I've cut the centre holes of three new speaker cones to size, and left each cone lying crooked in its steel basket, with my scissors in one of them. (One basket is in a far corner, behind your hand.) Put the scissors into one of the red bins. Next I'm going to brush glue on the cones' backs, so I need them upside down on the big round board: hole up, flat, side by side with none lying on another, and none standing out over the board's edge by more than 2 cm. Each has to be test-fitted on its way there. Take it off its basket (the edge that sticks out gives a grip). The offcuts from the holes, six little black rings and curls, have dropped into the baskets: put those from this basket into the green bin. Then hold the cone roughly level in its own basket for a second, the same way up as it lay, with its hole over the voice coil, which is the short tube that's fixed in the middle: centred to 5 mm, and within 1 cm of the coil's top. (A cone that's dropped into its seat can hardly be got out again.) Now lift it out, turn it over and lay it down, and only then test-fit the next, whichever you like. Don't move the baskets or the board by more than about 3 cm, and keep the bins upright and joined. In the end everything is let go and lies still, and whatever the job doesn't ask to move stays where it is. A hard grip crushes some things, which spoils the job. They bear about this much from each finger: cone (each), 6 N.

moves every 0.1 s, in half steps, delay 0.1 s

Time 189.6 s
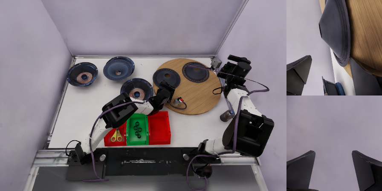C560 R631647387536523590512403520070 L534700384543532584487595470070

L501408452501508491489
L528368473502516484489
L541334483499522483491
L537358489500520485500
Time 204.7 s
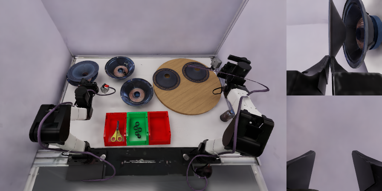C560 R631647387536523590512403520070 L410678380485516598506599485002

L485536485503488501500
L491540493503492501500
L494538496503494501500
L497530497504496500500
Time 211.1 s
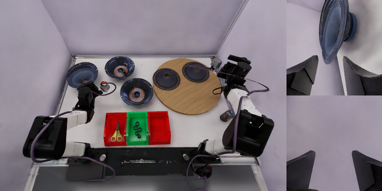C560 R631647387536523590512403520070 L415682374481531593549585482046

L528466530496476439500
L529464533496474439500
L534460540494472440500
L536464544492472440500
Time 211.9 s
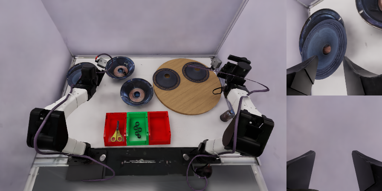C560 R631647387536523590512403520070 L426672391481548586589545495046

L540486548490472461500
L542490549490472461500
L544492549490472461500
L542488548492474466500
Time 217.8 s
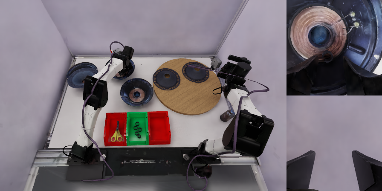C560 R631647387536523590512403520070 L467700418476578557583486555046

L494524496
L494524496
L494520496
L496512500
L496506502
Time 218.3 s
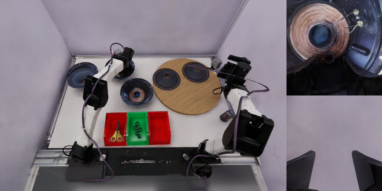C560 R631647387536523590512403520070 L467703417476579556583487555046

L496502502
L496502502
L496502500
hold
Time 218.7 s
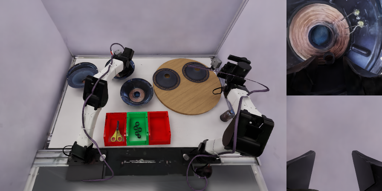C560 R631647387536523590512403520070 L466703417475579556583487555046

hold
hold
hold
L502500499499502498464
L502500499499502498464
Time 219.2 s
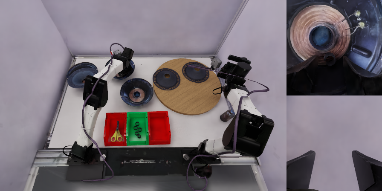C560 R631647387536523590512403520070 L466703417476579556583487554036

L502500499499500498474
L502496499502500499490
L502496499502500499490
L502496499502500499490
hold
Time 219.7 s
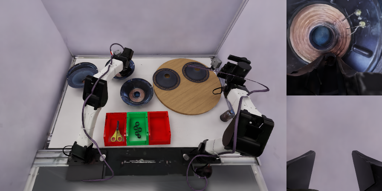C560 R631647387536523590512403520070 L466703417476579556583487554021

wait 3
L503486501
L503474501
L502450499
L501426497
L510400487504504498490
L518386475504510498490
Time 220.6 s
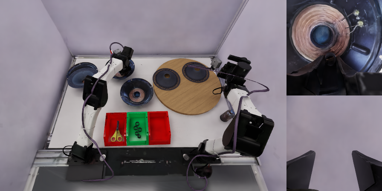C560 R631647387536523590512403520070 L467698417477579557583486554021

L530398448498520501490
L545390431499528498490
L554384427503534497490
L563400413501538497490
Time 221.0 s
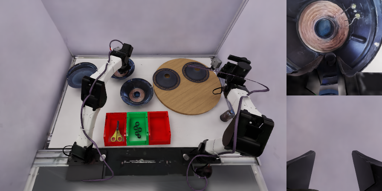C560 R631647387536523590512403520070 L468691410481582555587489548021

L564420410499542498490
L556442411497540499490
L552450413499542498490
L550450416501542497490
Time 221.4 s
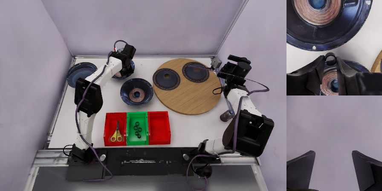C560 R631647387536523590512403520070 L475687397490585552595492532021

L547446420505540496490
L549446421507542495490
L550450416507544495490
L546456422507542495490
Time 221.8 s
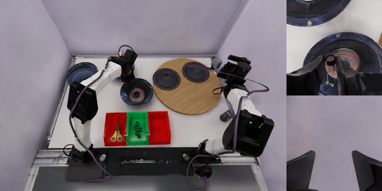C560 R631647387536523590512403520070 L479685383499586550599493514021

L545460421504542494490
L542464419506544493490
L536468426504540494490
L538470421504544494490
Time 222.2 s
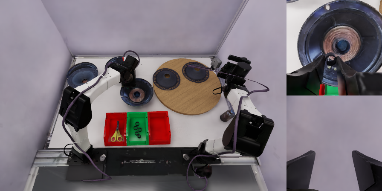C560 R631647387536523590512403520070 L482685370509588547600493496021

L540470420506546493490
L536474431506542493490
L537476424506544493490
L539476423505548491490
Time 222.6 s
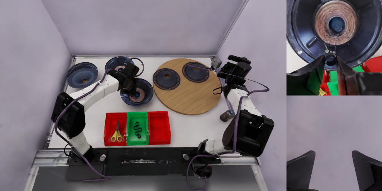C560 R631647387536523590512403520070 L485685360517589543597492477021

L534478436506540493490
L535478429505544491490
L536478426505548491490
L528480438505540491490
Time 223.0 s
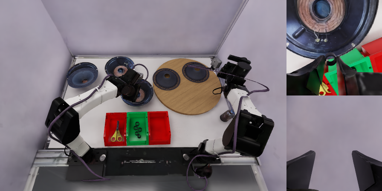C560 R631647387536523590512403520070 L488686349526589538591491460021

L532480432505544491490
L533480430506548489490
L534486416504556490490
L538484408504560488490
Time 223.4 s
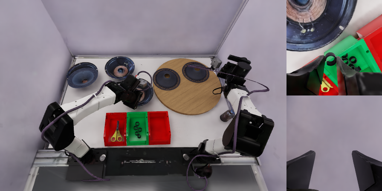C560 R631647387536523590512403520070 L490688339534589531581489442021

L540480414505562487490
L539480417505562487490
L538482419505560487490
L535484423503558486490
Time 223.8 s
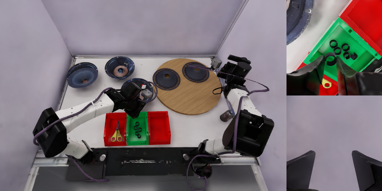C560 R631647387536523590512403520070 L493688327543588520562487422021

L532488426503554486490
L529490429503552486490
L527504435505548485490
L525514442504544483490
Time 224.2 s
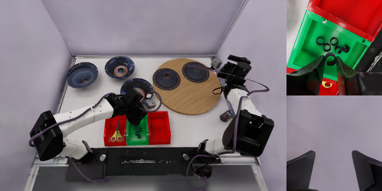C560 R631647387536523590512403520070 L495690317549587509542486411020

L522530460503532486490
L523536477503522486490
L526522489504514488490
L527524491504510488490
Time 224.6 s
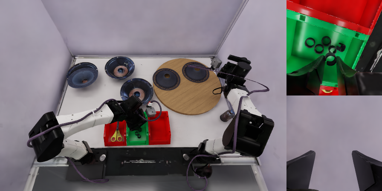C560 R631647387536523590512403520070 L495697313551586504533485407020

L525522492502508490490
L521526489501508491490
L520516490500508494490
L520510492500506494490
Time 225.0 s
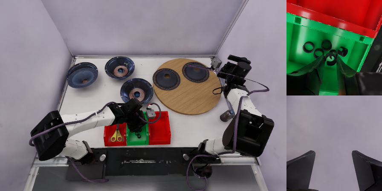C560 R631647387536523590512403520070 L496702313552585505532486406020

L520508492500506494490
L517510489500506494490
L514514488498506494490
L514512486498506494490
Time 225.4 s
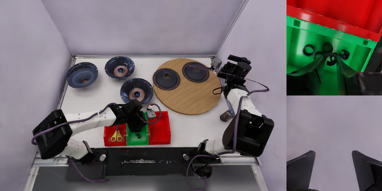C560 R631647387536523590512403520070 L496704314553585505532486406020

L516512487498506494490
L516508487500506494490
L516502487498506494490
L514498488498506494490
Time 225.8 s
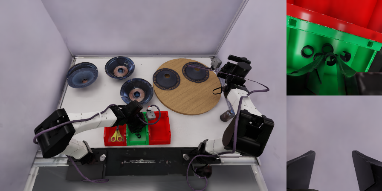C560 R631647387536523590512403520070 L496706313553585505532486406020

L515494489498506494490
L514494488498506494490
L514494488498506496490
L512496488498506496490
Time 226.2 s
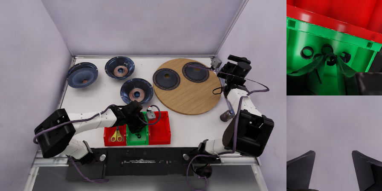C560 R631647387536523590512403520070 L497706313554584505531486406020

L509496490
L506496498
L503498501
hold
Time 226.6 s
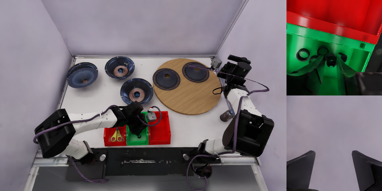C560 R631647387536523590512403520070 L498706312555584503529484405020

hold
hold
L501498502500500500519
L501498502500500500519
L501498502500500500517
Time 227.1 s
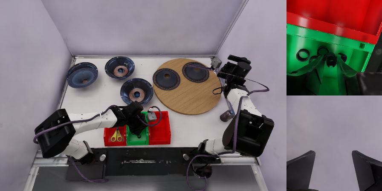C560 R631647387536523590512403520070 L498706312555584503529484405037

hold
hold
hold
hold
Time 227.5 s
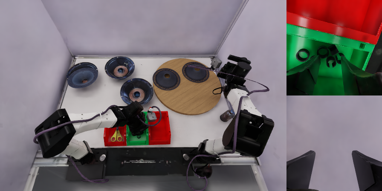C560 R631647387536523590512403520070 L498706312555584503529484405038

L501480502
L503462503
L502428504
L501400502
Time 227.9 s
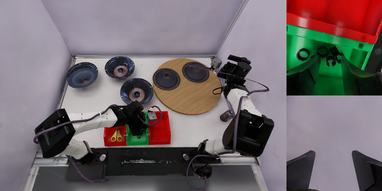C560 R631647387536523590512403520070 L499703312554584502529484405038

L483388511503488497521
L465390519502476495521
L441422529501462493515
L426448542499450492500
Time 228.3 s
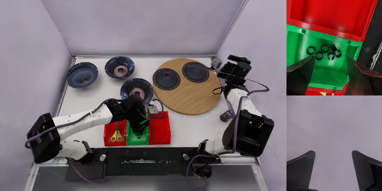C560 R631647387536523590512403520070 L498687315559581508532486406059

L424470547501444491500
L423486545501442491500
L425502542501440491500
L429502547502440488500
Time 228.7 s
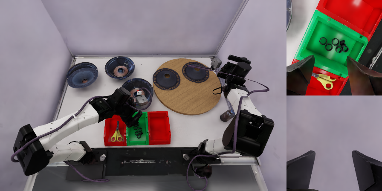C560 R631647387536523590512403520070 L487682322560576524555483418059

L435502553505438485500
L439500556506438482500
L443504554507438480500
L443504556507438480500
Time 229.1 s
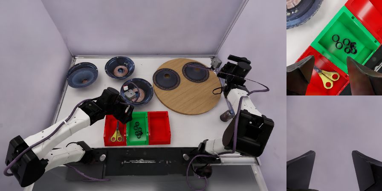C560 R631647387536523590512403520070 L479682328557572538571479433059

L445506555506440478500
L446504557506440478500
L445506555507440475500
L444506554507440475500
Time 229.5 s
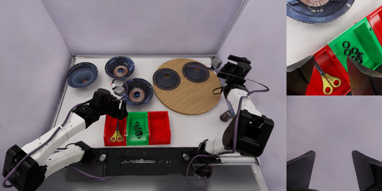C560 R631647387536523590512403520070 L472684334552567552584472453059

L444506554508440473500
L444504554508440473500
L444504554509440470500
L444504552509440470500
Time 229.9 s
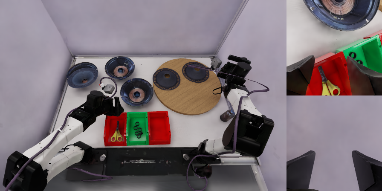C560 R631647387536523590512403520070 L465687339545562565589462474059

L441500551511440469500
L441496551513440469500
L438492550514442466500
L437488550514442466500
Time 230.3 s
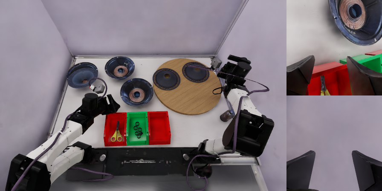C560 R631647387536523590512403520070 L458689345536556575587451495059

L436486549514442466500
L435482547516442465500
L433484543515444463500
L431486542515444463500
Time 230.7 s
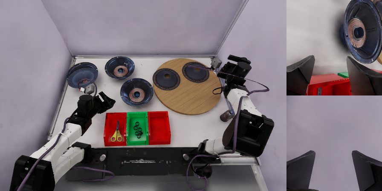C560 R631647387536523590512403520070 L450688350525548584577438513059

L428484541515444463500
L429482538517446463500
L426480535519446462500
L423476534519446462500
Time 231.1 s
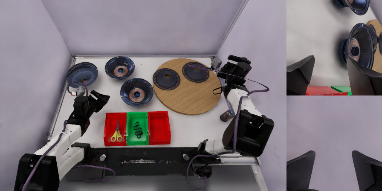C560 R631647387536523590512403520070 L442687355513542590562426526059

L422474531521448461500
L419472530521448461500
L418472526523448462500
L419472523523450462500
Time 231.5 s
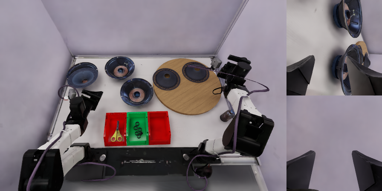C560 R631647387536523590512403520070 L432685359500536593541415532059

L419472519526452463500
L418472517526452463500
L421476514527456465500
L422476511526458469500
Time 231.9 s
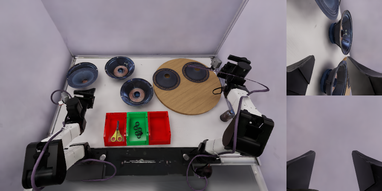C560 R631647387536523590512403520070 L422683363487530595518407532059

L426478509527462471500
L427480507526462474500
L433482506525466477500
L441486503525470481500
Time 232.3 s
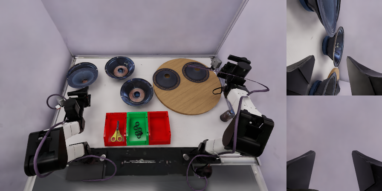C560 R631647387536523590512403520070 L415684365479526594504404528059

L452484500521476487500
L460488497520478490500
L464486498517480493500
L466490497515482494500
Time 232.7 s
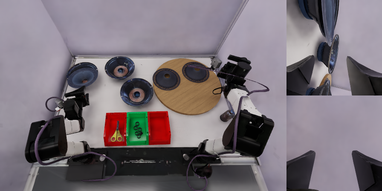C560 R631647387536523590512403520070 L412684367475523594497403522059

L465498495511482495500
L467498494512484497500
L472498495510486498500
L474498494510486498500
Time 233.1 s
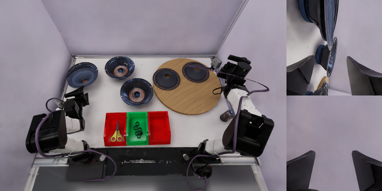C560 R631647387536523590512403520070 L410686368473522594494402521059

L477490492511488500500
L479488491509488501500
L480488489506488500500
L480488489506488500500
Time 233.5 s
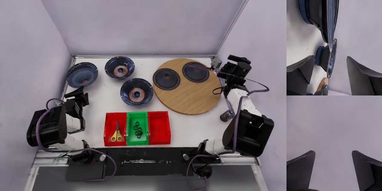C560 R631647387536523590512403520070 L409686368473521594494402520059

L479490487506488500500
L479490487506488500500
L483490490506490500500
L487490495504492500500
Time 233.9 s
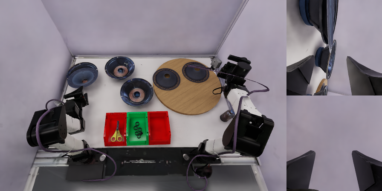C560 R631647387536523590512403520070 L408686367469519593493402518059

L493492499
L497494499
hold
hold
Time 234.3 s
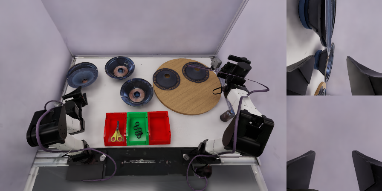C560 R631647387536523590512403520070 L407685367467518593493402517059

hold
L502504499
L502504499
L502504499
L503504501
L503504501
L502504499
L502504499
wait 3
L499504507
L497506514
L492508527
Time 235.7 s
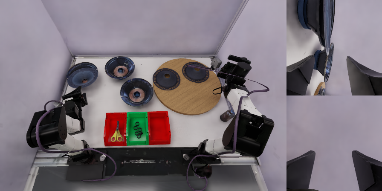C560 R631647387536523590512403520070 L407686366467519593493402517059

L488508540
L486498549
L484488550508500503500
L487484542510500502500
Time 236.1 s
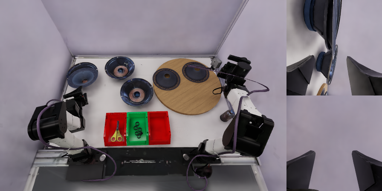C560 R631647387536523590512403520070 L405689371467522592492402520059

L489484535510500502500
L490484532510500502500
L489486531508500503500
L489488531508500503500
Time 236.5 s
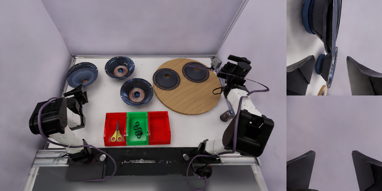C560 R631647387536523590512403520070 L405690373467521592492402520059

L490490528508500503500
L491490525508502503500
L492490523508502503500
L493484520510502502500
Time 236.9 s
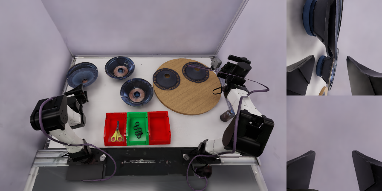C560 R631647387536523590512403520070 L404692375467522592492402520059

L497480519510502502500
L499480518508502503500
L499480518508502503500
L499480518508502503500
